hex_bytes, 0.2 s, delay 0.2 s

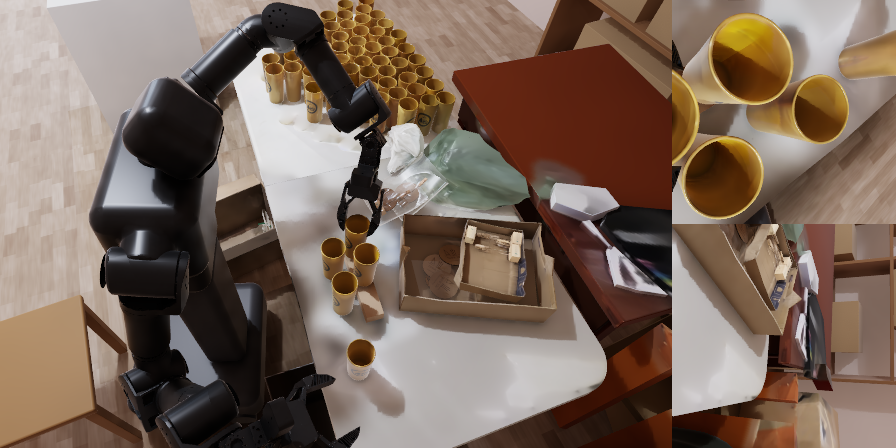R 36 915 230, 86 26 44, 45 0 -89, 94. L 59 993 677, -16 82 -55, -96 0 27, 60. Camera 1154, 1 82 58, 100 -1 0

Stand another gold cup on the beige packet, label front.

8008008008008008000007EE8058178008008007F0
